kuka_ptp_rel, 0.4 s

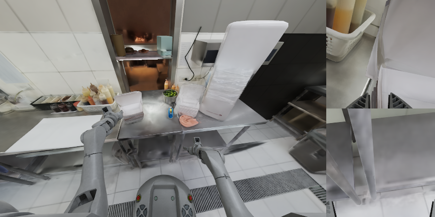R joints -68 0 0 -103 0 -54 -1, 452 -237 -133, 52 -2 -85, -1 -100 2, 119. L joints 55 -1 -21 -113 -25 47 9, 645 397 128, 86 17 -48, 35 -88 31, 22. Camera 63 23 689, 75 -1 -66, 0 -100 1

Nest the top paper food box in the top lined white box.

L: PTP_REL {A1 -0.37, A2 0.11, A3 0.17, A4 1.05, A5 0.23, A6 -0.67, A7 -0.20}
L: GRIP(21.6)
